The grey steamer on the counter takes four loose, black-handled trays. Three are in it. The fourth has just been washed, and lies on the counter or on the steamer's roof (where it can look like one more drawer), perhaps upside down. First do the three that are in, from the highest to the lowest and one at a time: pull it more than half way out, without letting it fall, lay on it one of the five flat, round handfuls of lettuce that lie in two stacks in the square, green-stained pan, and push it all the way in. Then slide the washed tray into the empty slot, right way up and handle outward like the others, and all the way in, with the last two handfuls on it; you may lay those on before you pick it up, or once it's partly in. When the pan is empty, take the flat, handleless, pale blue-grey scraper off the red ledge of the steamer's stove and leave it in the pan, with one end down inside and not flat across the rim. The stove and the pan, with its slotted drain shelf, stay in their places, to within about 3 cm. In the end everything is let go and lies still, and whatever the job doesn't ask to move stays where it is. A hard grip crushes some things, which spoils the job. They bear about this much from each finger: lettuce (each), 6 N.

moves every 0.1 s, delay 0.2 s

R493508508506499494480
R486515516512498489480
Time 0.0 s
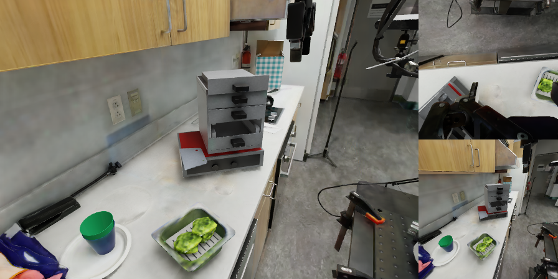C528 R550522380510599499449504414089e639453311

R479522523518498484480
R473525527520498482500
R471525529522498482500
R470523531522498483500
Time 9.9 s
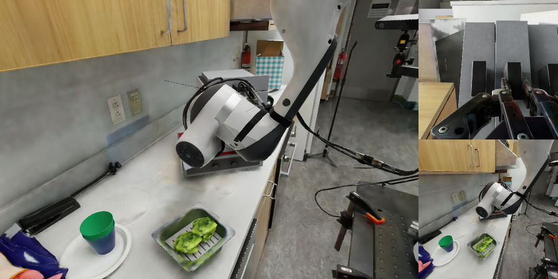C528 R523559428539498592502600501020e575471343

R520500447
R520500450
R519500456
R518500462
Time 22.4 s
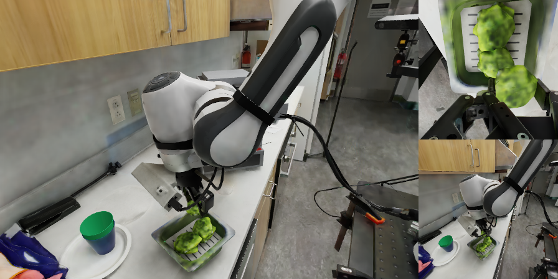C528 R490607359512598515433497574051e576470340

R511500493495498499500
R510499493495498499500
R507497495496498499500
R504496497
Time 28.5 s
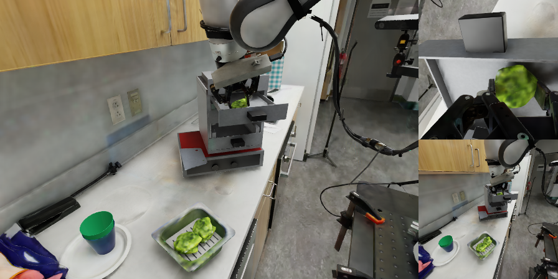C528 R522559414522591534404526493051e604454335

hold
hold
hold
hold
hold
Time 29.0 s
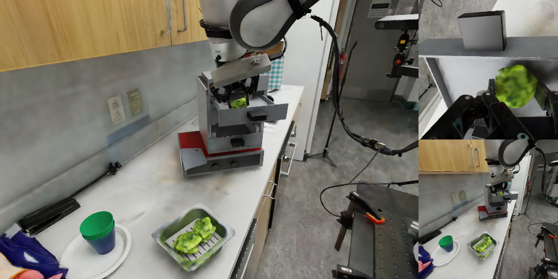C528 R521559414522591534404526493051e604454335

hold
R501501500500500500517
R501500499500500500517
R502484497503496494517
R503469495506492488500
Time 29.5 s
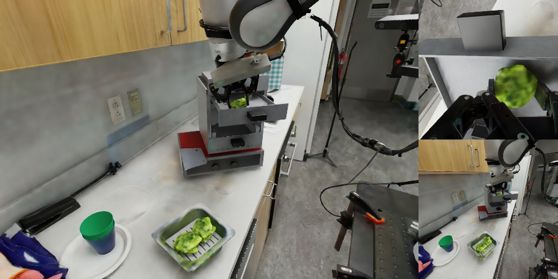C528 R521559414522591534404526493058e604454335

R501463488509489483500
R499462481509486481500
R497473473509485480500
R497482470509484479500
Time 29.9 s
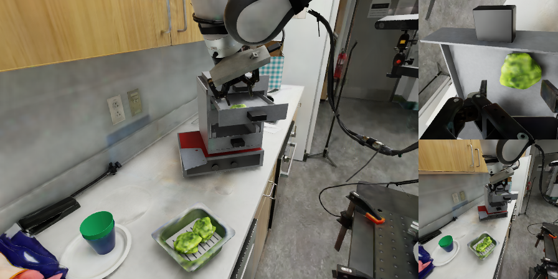C528 R522552413530586542408538490069e603455334

R497489469509484479500
R497494469508484478500
R496497469508485478500
R496499470508485478500
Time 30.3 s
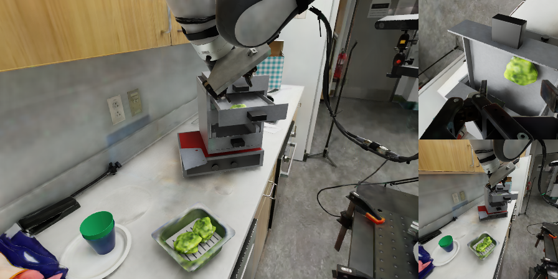C528 R521545404540573556419557483069e601455331

R497503473508485478500
R498507476508485477500
R500517482507485477500
R503526487507484476500
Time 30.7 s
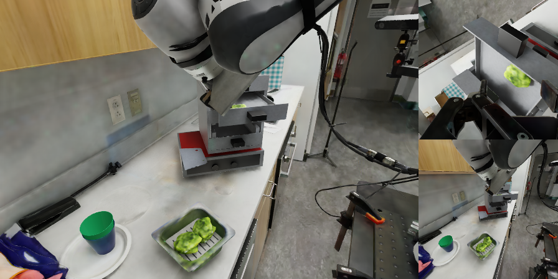C528 R518544394545555570438576481069e595457330

R506535493508484476500
R508540496508485476500
R509543496508485476500
R508543496508486476500
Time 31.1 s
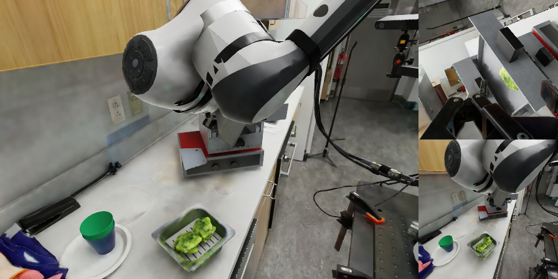C528 R518551392544540580455587481069e589460330

R508543496509486477500
R508542496509486477500
R509537504508488480500
R510531512507489483500
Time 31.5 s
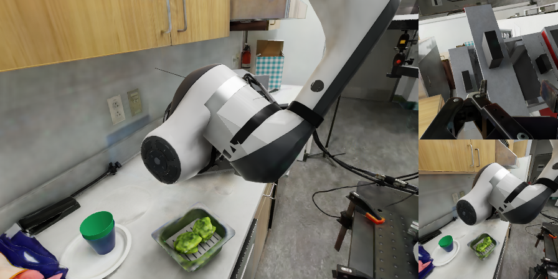C528 R518565391538519590482597487069e578467332

R511518523504493489500
R512506530501497493500
R508498537500499496500
R503496542498499497500
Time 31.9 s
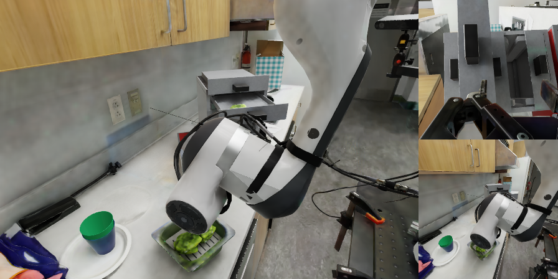C528 R519572395532509594495600493069e571472334

R502499534496499498500
R499501537495500497500
R497502541495500497500
R498502535495500497500
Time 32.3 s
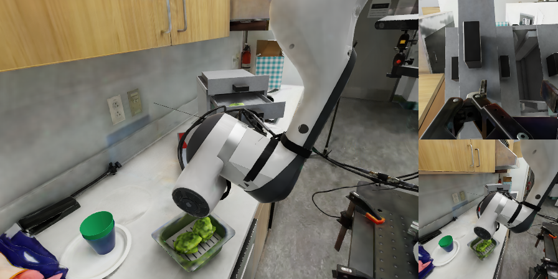C528 R518571405531505595495600496069e571473337

R497504539495500497500
R496506542495500497500
R497507534495500496500
R496507538495500496500
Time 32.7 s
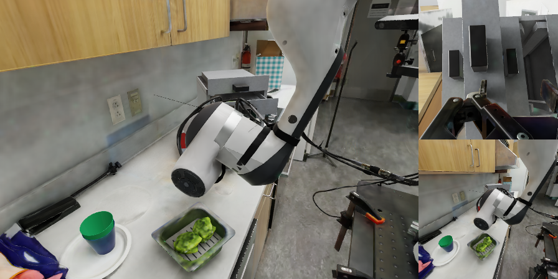C528 R516569415531506595494600496069e571473340

R495507541495500496500
R496507534495500497500
R497508534495500497500
R497508533495500497500
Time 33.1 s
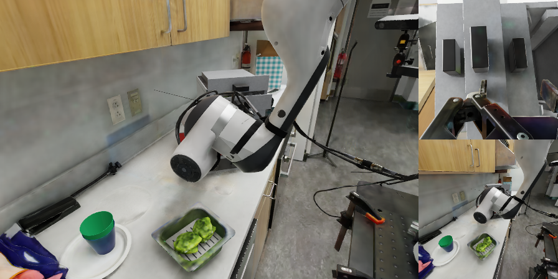C528 R514568426531505595495600496069e571475343

R498509529495500496500
R499509526495500496500
R499509520495499497500
R500509515495499497500
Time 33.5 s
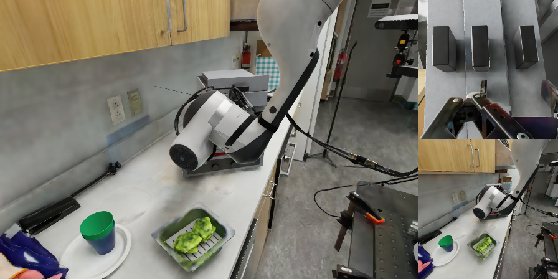C528 R513568434532506595495600496069e570477346

R501508511495499497500
R501508511495499497500
R502510505497499496500
R502512500498499496500
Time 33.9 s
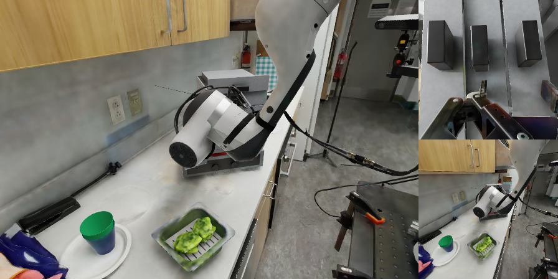C528 R512568436532505595495600496069e570478347

R503513495500499495500
R504513492501499495500
R505511490501500496500
R505507487502501497500
R504503485503501498500
R504502485503501499500
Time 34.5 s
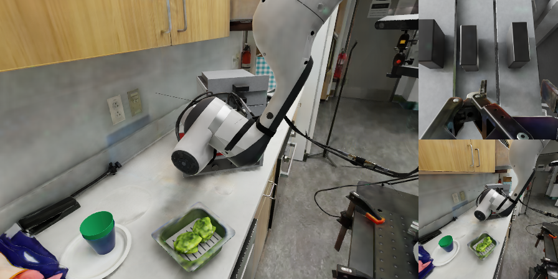C528 R513572436531504595498600496069e568479347

R505503485503501499500
R506503488
R507503491
R507502493
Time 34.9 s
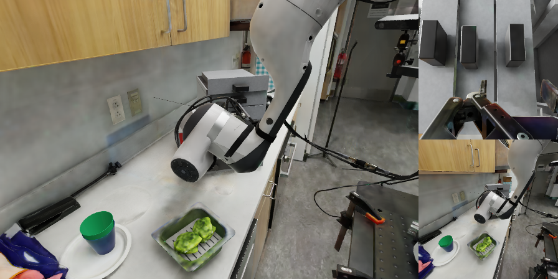C528 R512572433531501595501600499069e567481346

R507501493
R506501493
R505501494
R505502494
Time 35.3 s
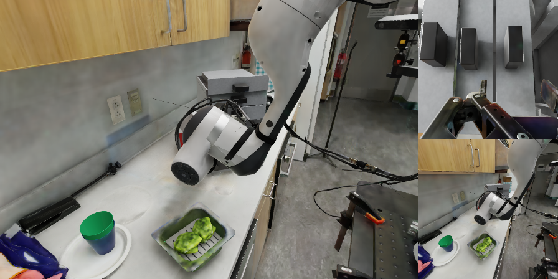C528 R513572432531500595501600500069e566481346

R505502496
R504501497
R503499499
R502498500
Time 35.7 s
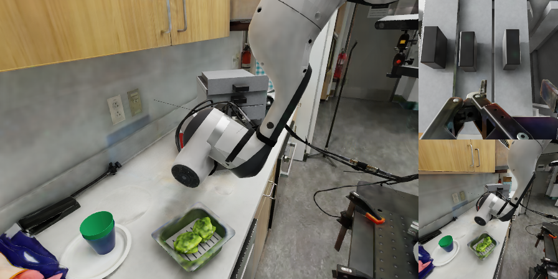C528 R513573431532499595501600500069e566481346

R501498500
R501498500
R501498500
R500498500
R500498500
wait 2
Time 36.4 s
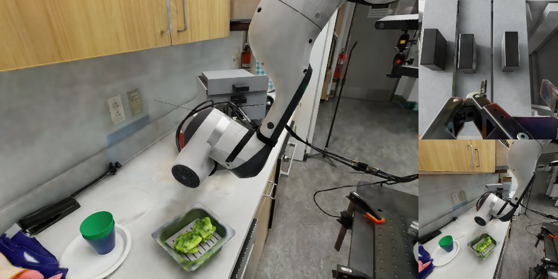C528 R514573431532500595500600500069e566481346

hold
hold
hold
hold
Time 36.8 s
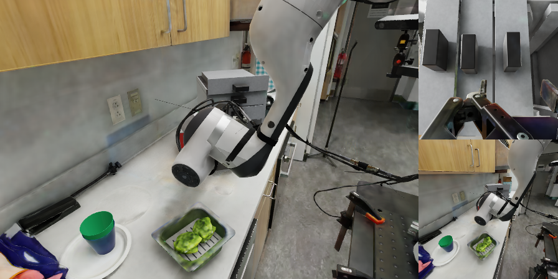C528 R514573431532500595500600500069e566481346

R508501503500499500475
R515501505500499500475
R519500507500499500477
R516499507500499501493
R513499508
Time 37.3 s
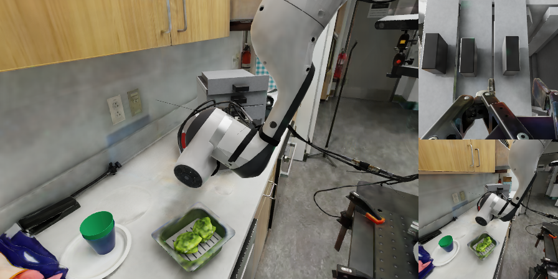C528 R516573431532499595501600500048e567480346

R510499508
R509500509
R509501509
R508501509
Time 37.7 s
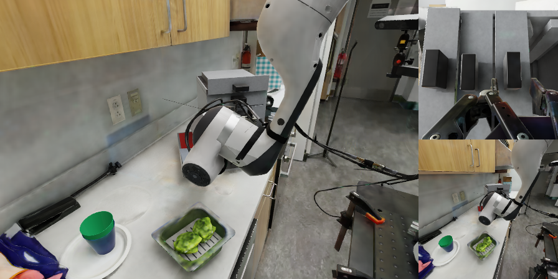C528 R521573431533499594501600500044e569478346

R507501509
R506500509
R502500509
R500500508
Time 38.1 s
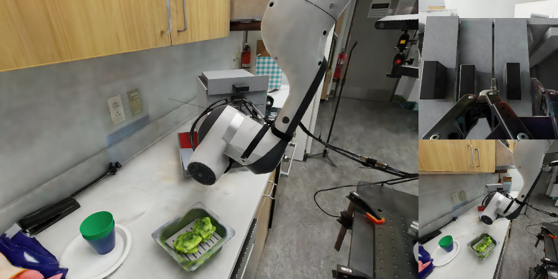C528 R524573432534500594500600500044e570477346

R497500508
R496500507
R496500508
R496500508
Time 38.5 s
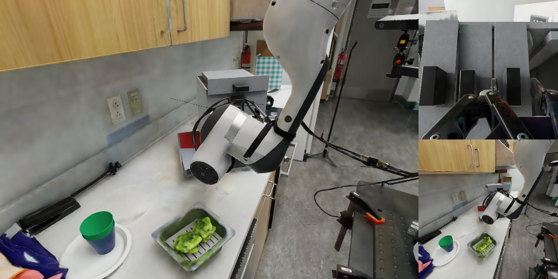C528 R525573432534500594500600500044e571476346

R497500507
R498500505
R499499502
hold
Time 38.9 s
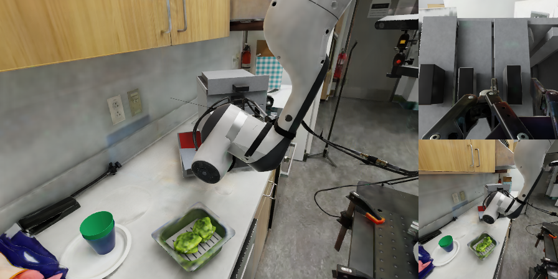C528 R524573434532500595500600500044e571476346

hold
hold
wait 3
R499500499500500499460
R499500499500500499460
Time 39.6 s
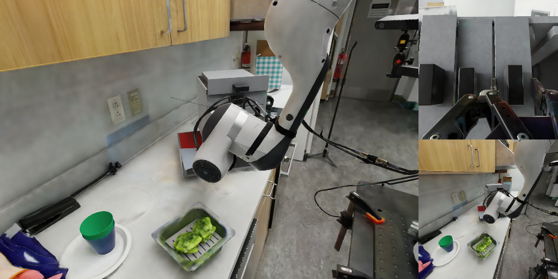C528 R524573434531500595500600500044e571476346

R499500499500500499460
R499500499500500499474
R502500489500500499481
R504500479500500499481
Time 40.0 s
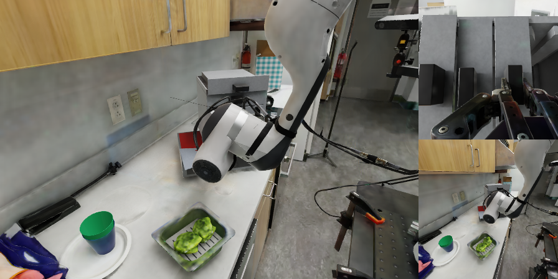C528 R524573434531500595500600500020e571476346

R508499465500501499481
R511499453
R515498445
R517498443
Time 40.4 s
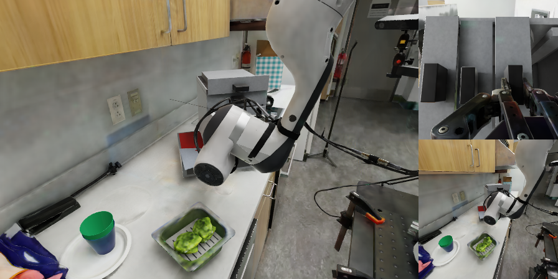C528 R524573430530500595501600500020e571475345

R515498458
R514498463
R513498468500503501490
R513498468500503501490
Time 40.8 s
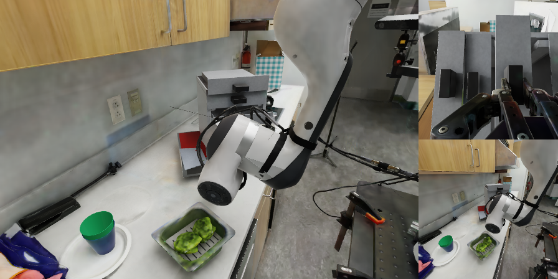C528 R527573416529500596501600500020e572473340

R511498474500503501490
R510498476501503501490
R510498478501503501490
R510498479501504501490
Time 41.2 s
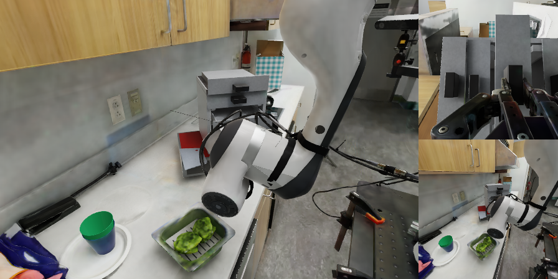C528 R528573409529500596501600499020e573472337

R510498479501504501490
R509498480500504501490
R509498481500504501490
R509498481500503500490
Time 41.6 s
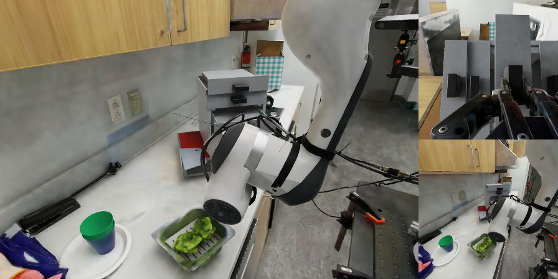C528 R529573406529500596501600500020e573471336

R509498481500503500490
R509497484501503500490
R508497487501504501490
R508497490501504501490
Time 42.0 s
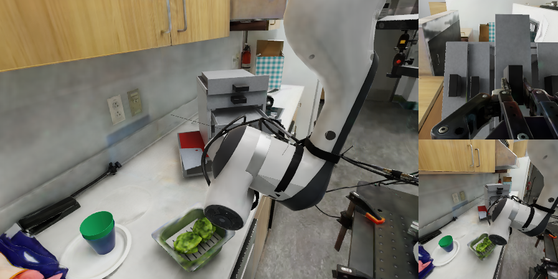C528 R530574403529500596501600499020e573471335

R507497491501504501490
R507497492501504501490
R507497492501504501490
R506497493501503500490
